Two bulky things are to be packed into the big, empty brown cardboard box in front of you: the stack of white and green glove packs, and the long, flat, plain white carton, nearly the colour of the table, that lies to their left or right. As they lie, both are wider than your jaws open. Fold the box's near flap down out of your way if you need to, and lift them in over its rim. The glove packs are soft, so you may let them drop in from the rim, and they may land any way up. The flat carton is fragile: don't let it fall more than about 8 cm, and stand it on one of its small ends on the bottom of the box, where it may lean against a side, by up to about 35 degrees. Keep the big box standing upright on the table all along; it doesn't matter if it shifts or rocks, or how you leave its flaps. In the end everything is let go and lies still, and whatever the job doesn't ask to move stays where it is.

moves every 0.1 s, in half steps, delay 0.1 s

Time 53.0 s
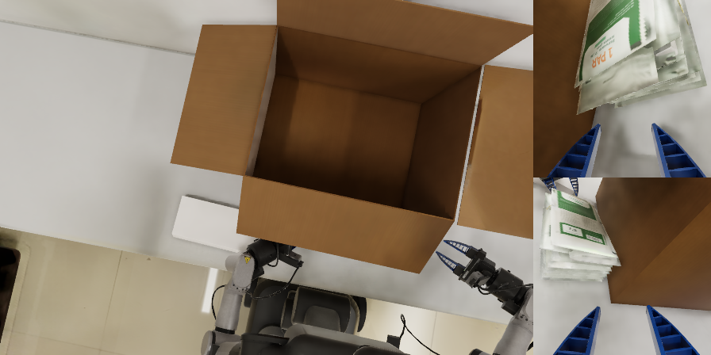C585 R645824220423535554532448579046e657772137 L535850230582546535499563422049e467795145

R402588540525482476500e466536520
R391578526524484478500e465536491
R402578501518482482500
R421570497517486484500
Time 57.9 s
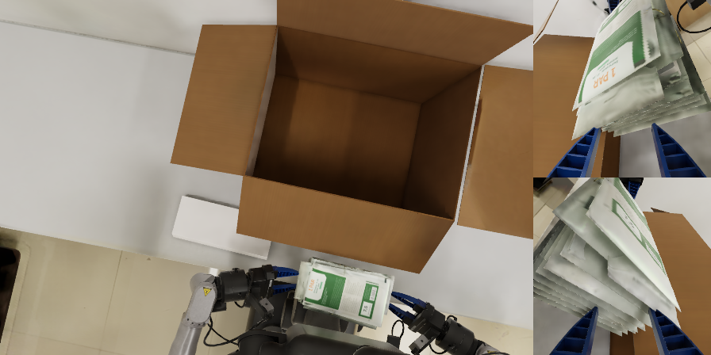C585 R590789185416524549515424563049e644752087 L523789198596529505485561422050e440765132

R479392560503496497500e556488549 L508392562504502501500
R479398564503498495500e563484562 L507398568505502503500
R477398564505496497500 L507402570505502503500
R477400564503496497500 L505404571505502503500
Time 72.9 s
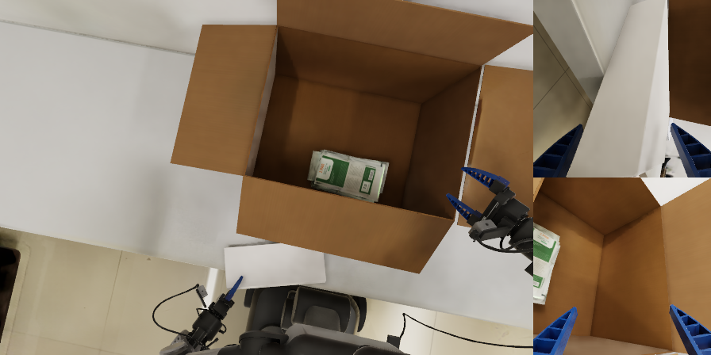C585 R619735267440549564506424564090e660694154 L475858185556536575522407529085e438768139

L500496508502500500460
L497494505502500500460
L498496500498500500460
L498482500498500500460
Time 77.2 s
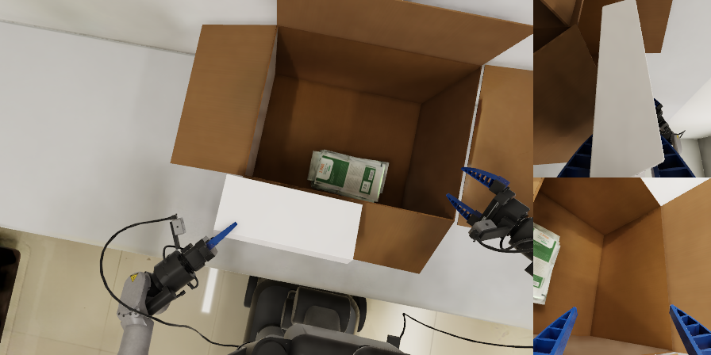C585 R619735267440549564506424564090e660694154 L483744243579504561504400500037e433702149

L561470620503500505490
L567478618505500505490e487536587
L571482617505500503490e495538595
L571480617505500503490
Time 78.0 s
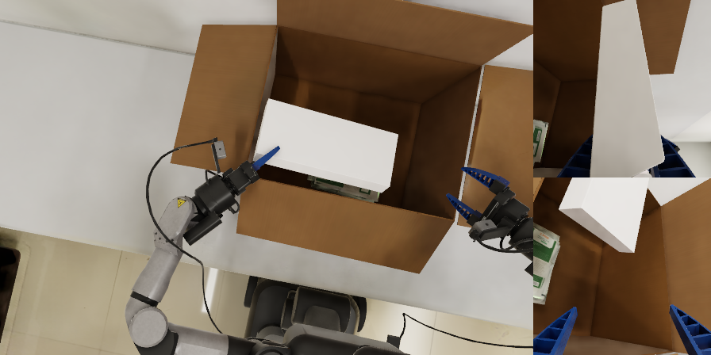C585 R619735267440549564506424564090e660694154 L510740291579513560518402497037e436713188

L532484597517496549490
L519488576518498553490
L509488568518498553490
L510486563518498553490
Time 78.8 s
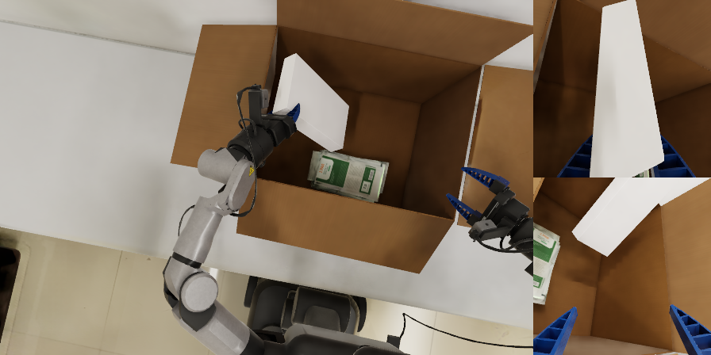C585 R619735267440549564506424564090e660694154 L519744319551555566582446482037e462702211

L506542546513498538490
L505568532512500526490
L498588519508498517490
L499594513507498511490
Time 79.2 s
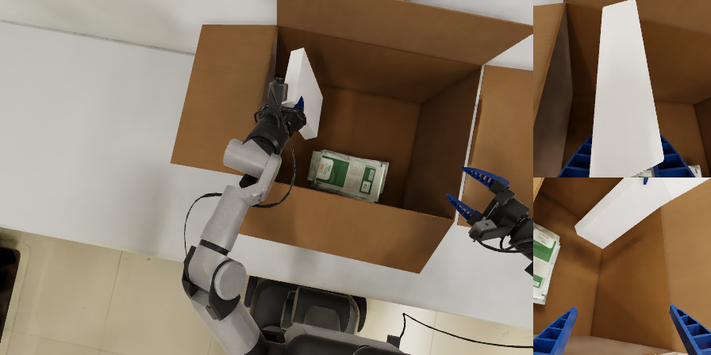C585 R619735267440549564506424564090e660694154 L520757326536562570593470479037e474701216

L500584510506500509490
L498578511506500509490
L498550511506500507490
L500526510
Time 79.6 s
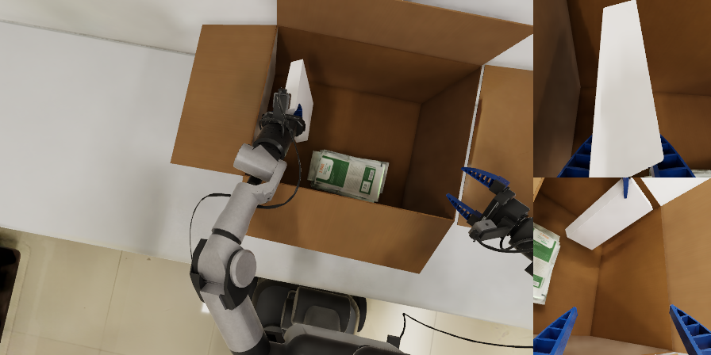C585 R619735267440549564506424564090e660694154 L520776327531564570595478479037e478705220

L503500512506498499490
L501488512506498499490
L503482512506500499490
L503480512506500499490
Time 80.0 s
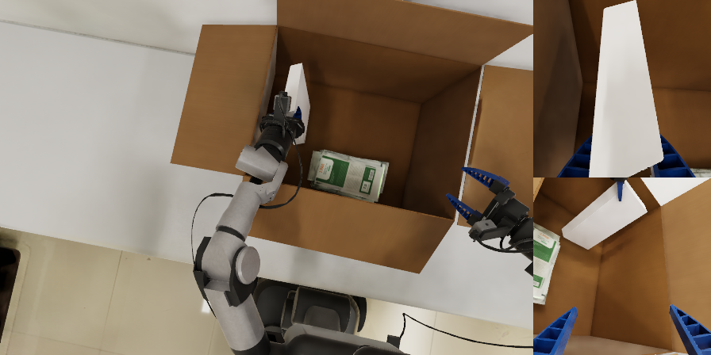C585 R619735267440549564506424564090e660694154 L519780327529565570596479479037e480707221

L503480512505500497490
L503480512505500497490
L502484510
L501494504
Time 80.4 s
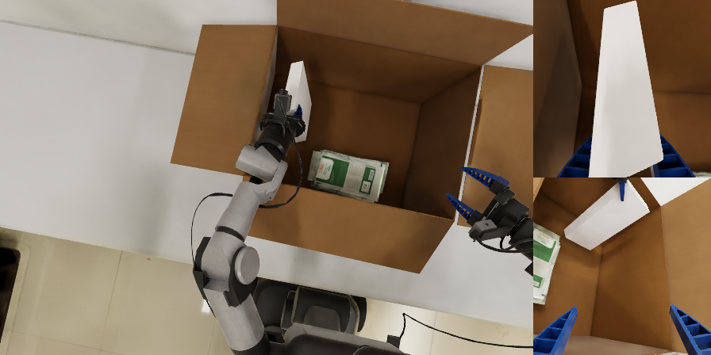C585 R619735267440549564506424564090e660694154 L520778328530563571595479479037e480707221

L501496504
hold
hold
hold
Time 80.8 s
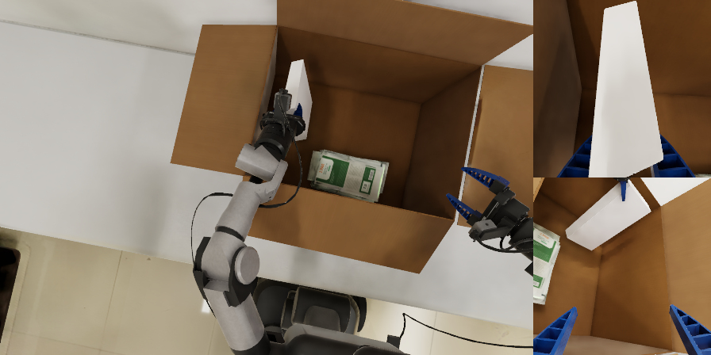C585 R619735267440549564506424564090e660694154 L520777328530563572595478478037e480707221

hold
L500504500
L500508500
L500510500
L500510500
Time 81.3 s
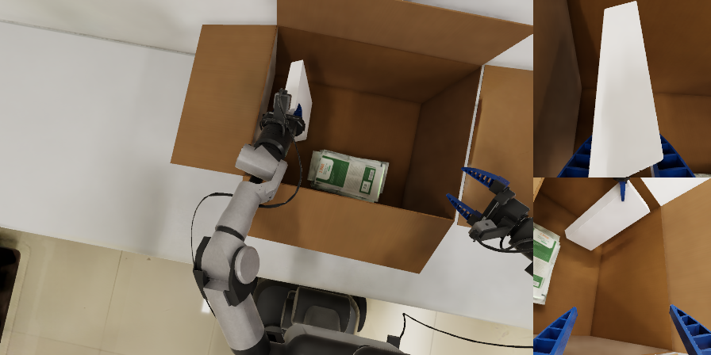C585 R619735267440549564506424564090e660694154 L520778328530563572595478478037e480707221

L500512500
L500512500
L500512500
L498510500
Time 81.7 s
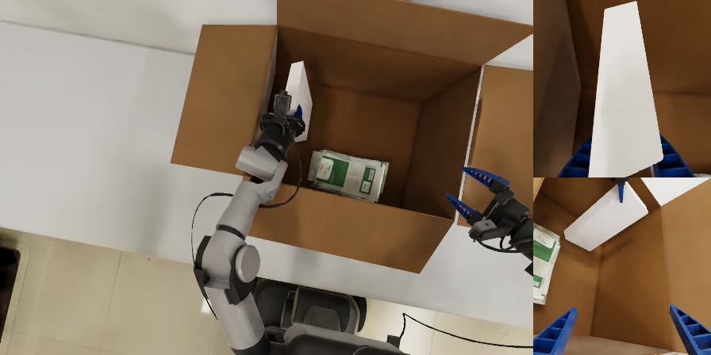C585 R619735267440549564506424564090e660694154 L520780328531563572595478478037e480708221

L500512500
L500512500
L500512500
L498514498
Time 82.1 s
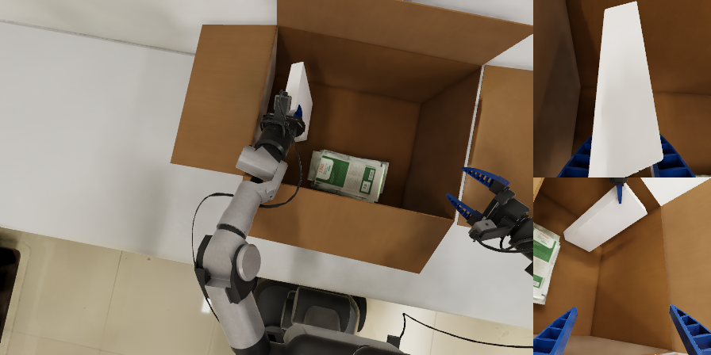C585 R619735267440549564506424564090e660694154 L520782328531562572595478478037e480709222

L498516498
L497518497
L499522494
L500500500500500500490
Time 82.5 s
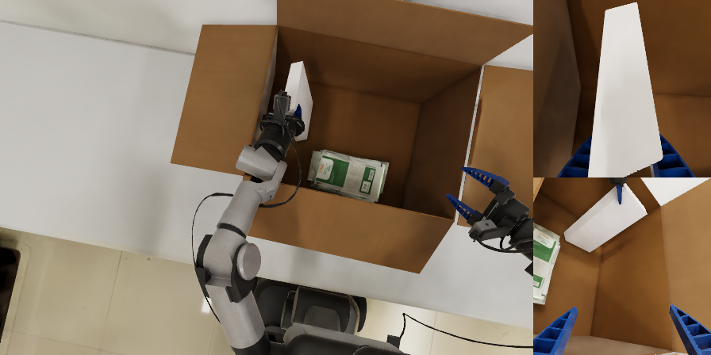C585 R619735267440549564506424564090e660694154 L520782329531561573595478478037e480710222

L500500500
hold
hold
hold
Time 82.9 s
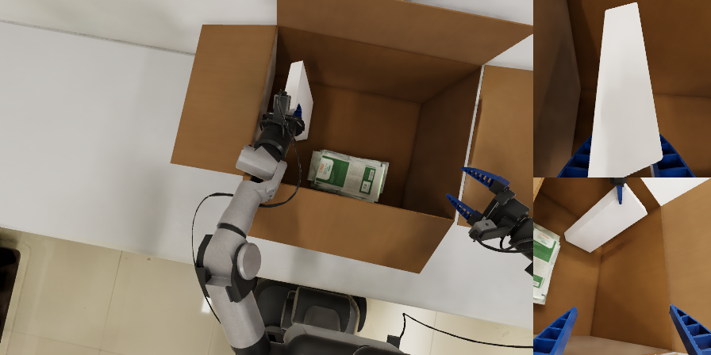C585 R619735267440549564506424564090e660694154 L520782329531561573595478479037e480710222

L502504498500500500522
L502504498500500500522
L500504498500500500518
L499506496
L499506496
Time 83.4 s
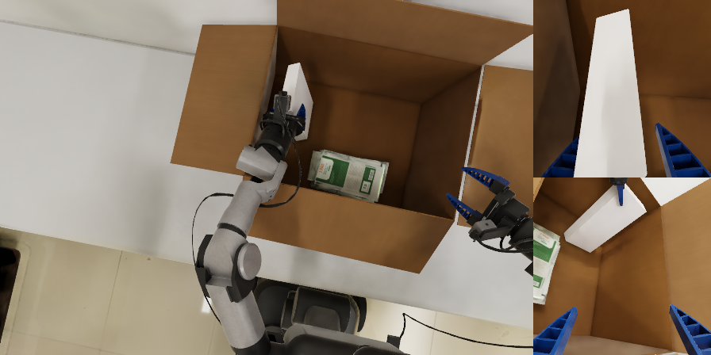C585 R619735267440549564506424564090e660694154 L520782329531561573595478478057e480710222

hold
hold
L495488489
L491476477
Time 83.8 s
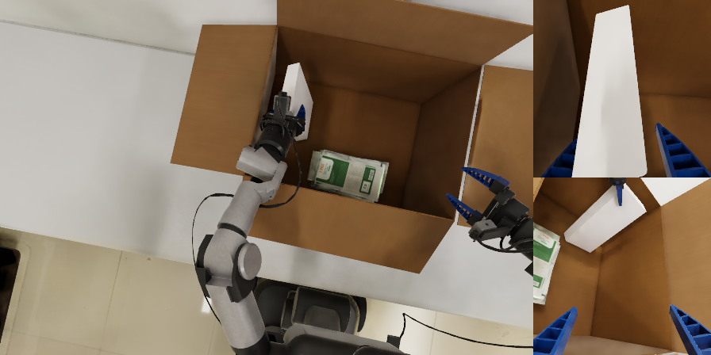C585 R619735267440549564506424564090e660694154 L520782329531561573595478479057e480708221

L482458467
L478450458
L477442454500500502507
L477438454500500500507
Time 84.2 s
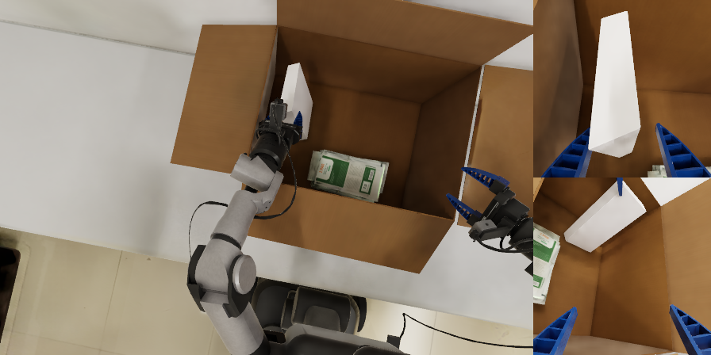C585 R619735267440549564506424564090e660694154 L517775321531562573595478479059e477698215

L475416444502500500517
L469400433502500500514
L472402441502500500517
L477414450500500500511
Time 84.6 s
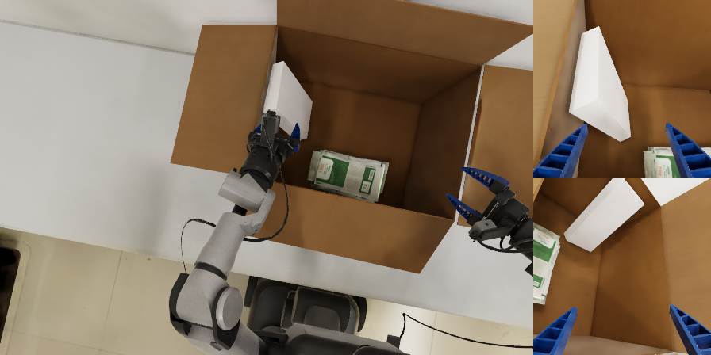C585 R619735267440549564506424564090e660694154 L511758309531562573595478478078e471685203

L486442464500500500509
L491462479
L493486489e483500487
L497496497e487504497
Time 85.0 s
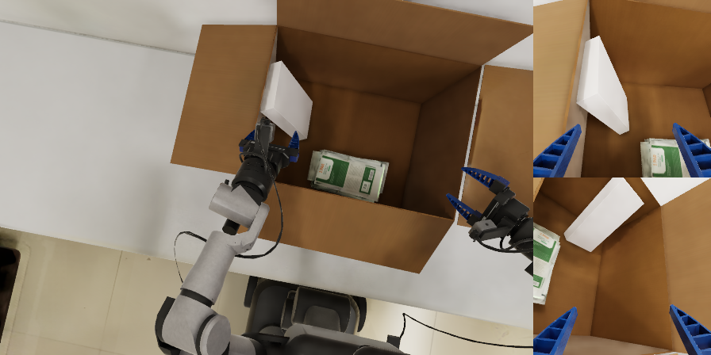C585 R619735267440549564506424564090e660694154 L509747302531562573595478479089e467680194

hold
hold
hold
hold
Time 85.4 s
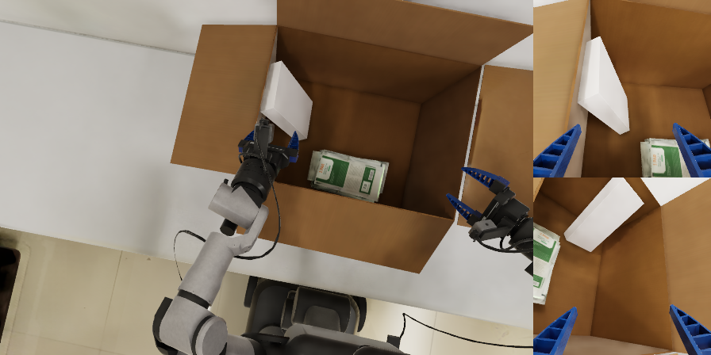C585 R619735267440549564506424564090e660694154 L509747302531561573595478478089e466680193

hold
hold
hold
hold
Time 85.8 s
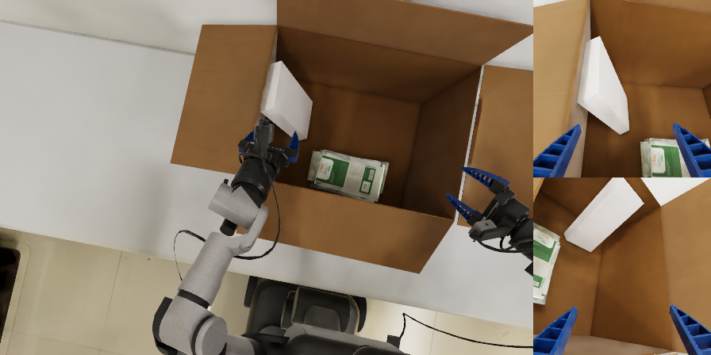C585 R619735267440549564506424564090e660694154 L509747302531561573595478478089e466681193

hold
hold
hold
hold
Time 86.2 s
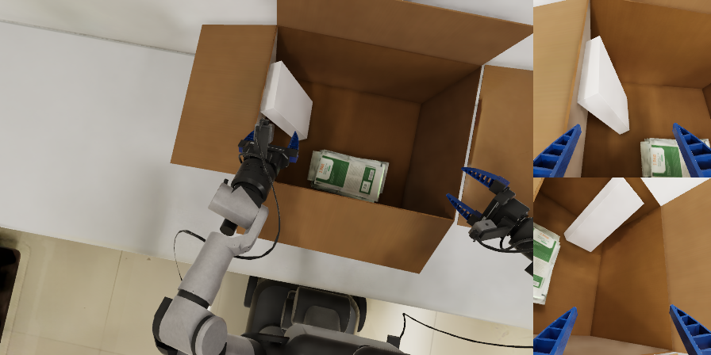C585 R619735267440549564506424564090e660694154 L509747302531561573595478478089e466681193

hold
hold
hold
hold
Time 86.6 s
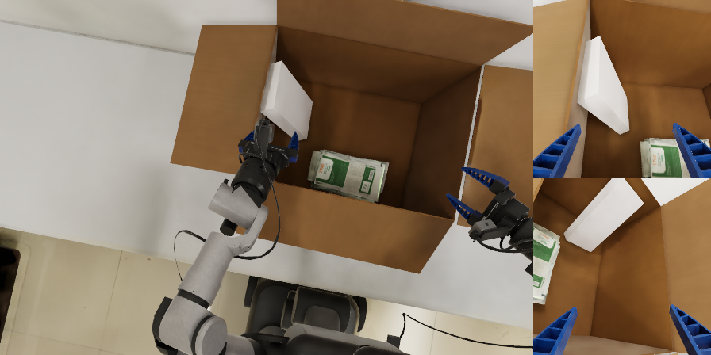C585 R619735267440549564506424564090e660694154 L509747302531561573595478478089e466681193

done
